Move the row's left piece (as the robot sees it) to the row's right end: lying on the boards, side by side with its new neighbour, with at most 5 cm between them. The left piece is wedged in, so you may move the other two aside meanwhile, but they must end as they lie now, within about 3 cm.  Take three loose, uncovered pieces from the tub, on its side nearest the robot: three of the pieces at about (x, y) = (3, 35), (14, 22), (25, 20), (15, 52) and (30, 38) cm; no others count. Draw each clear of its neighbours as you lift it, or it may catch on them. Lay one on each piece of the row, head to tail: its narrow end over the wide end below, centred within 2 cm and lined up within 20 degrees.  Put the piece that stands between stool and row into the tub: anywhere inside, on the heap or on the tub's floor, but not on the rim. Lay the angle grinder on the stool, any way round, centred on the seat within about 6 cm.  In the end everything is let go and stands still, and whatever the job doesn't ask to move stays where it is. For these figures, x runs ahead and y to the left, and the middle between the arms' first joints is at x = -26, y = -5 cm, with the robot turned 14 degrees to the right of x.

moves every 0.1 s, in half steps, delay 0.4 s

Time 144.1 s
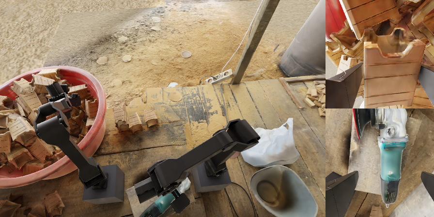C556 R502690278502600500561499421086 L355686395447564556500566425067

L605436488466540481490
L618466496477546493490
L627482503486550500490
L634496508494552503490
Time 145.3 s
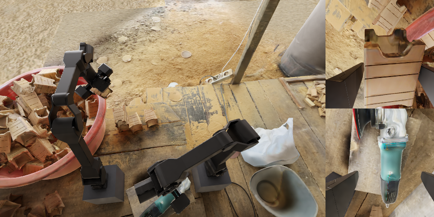C556 R502690278502600500561499421086 L423661391499596527434519428067

L563604482493538523490
L551616483493534523490
L543616484493530521490
L528616490496518512490
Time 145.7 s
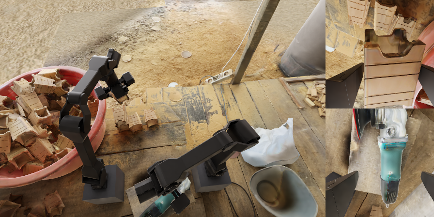C556 R502690278502600500561499421086 L443671390498597523413509452067

L517616496499510506490
L506602501
L500590502
L502564500
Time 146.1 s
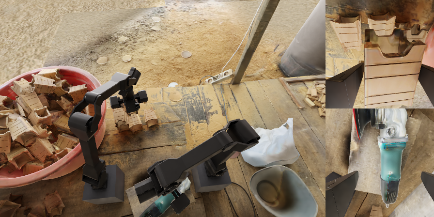C556 R502690278502600500561499421086 L453694386489598519404494473067

L500548500
L501522504
L499508504
L500498502
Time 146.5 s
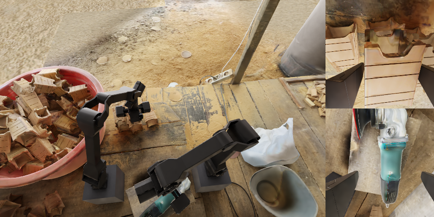C556 R502690278502600500561499421086 L454714385487597519403492476067

hold
L500502502
L499504504502500502490
L500508502
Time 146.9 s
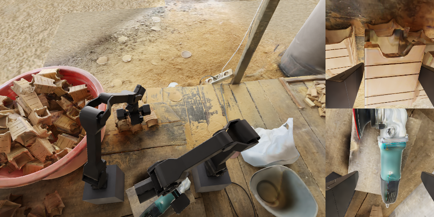C556 R502690278502600500561499421086 L454719385487597519403492476067

L498510502501498504490
L498508502
L496504501
L494504501
L492502503
L495500503
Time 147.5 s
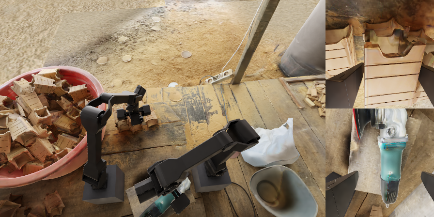C556 R502690278502600500561499421086 L454720385485597519404490476067

L500504502
L500508500
L500510500
L502510500
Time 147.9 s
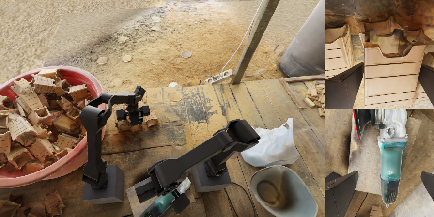C556 R502690278502600500561499421086 L452721385485597519404490475067

L500500500
L500500500
hold
hold
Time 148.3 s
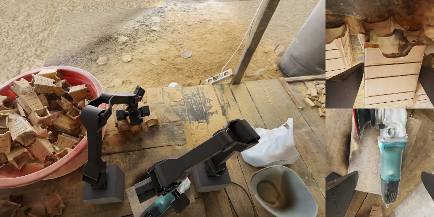C556 R502690278502600500561499421086 L452722385485597520404490475067

hold
L502502500500500500514
L500500500500500500510
L500500500500500500510
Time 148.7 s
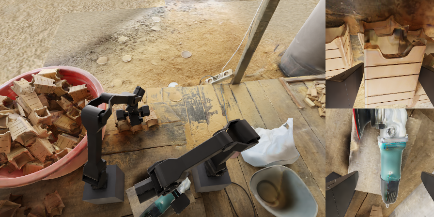C556 R502690278502600500561499421086 L452722386485597520404490475067

hold
hold
hold
hold
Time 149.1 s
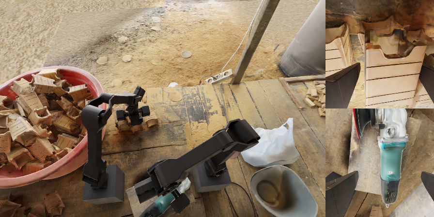C556 R502690278502600500561499421086 L452722386485597520404490475077

hold
L505480497
L507464491
L510434487
L510416483
L503392478497480492500
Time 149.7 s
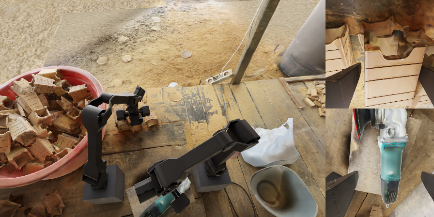C556 R502690278502600500561499421086 L452722385485597520404490475075

L493380475494462485500
L483376474491446479500
L477380473489440474500
L463396473493434477500
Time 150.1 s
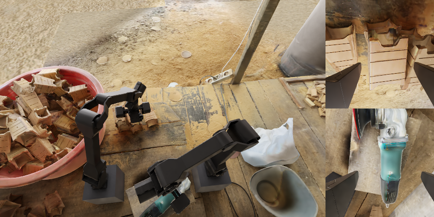C556 R502690278502600500561499421086 L454711383485597520404490475075

L452412469496430481500
L438436465500428486500
L428450464502424488500
L417468460501420490500
